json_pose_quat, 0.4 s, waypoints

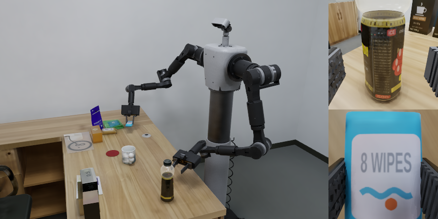R 548 -445 82, 19 38 -91, 88 -47 -1, 45. L 491 398 132, 81 57 -14, 58 -82 1, 59. Camera 1035 1673 983, -32 -88 -34, -94 35 0
{"right": {"position": [0.548, -0.445, 0.082], "rotation": [0.115, -0.837, -0.504, -0.182], "gripper": 0.045}, "left": {"position": [0.491, 0.398, 0.132], "rotation": [0.197, -0.718, -0.231, -0.626], "gripper": 0.059}}

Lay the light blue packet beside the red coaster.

{"right": {"position": [0.608, -0.419, 0.059], "rotation": [0.085, -0.899, -0.386, -0.186], "gripper": 0.034}, "left": {"rotation": [0.197, -0.718, -0.230, -0.627], "gripper": 0.058}}
